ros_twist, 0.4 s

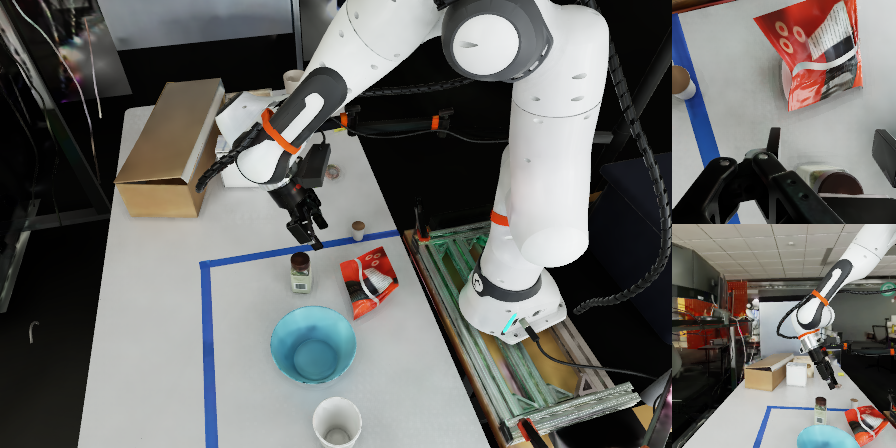R 329 -201 159, -41 30 -86, 36 92 14, 68. Camera 453 439 919, -16 -65 -74, -97 24 0

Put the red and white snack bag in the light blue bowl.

twist: {linear: {x: -0.193, y: -0.017, z: -0.033}, angular: {x: 0.25, y: -0.73, z: -0.76}}
gripper: {position: 0.068}
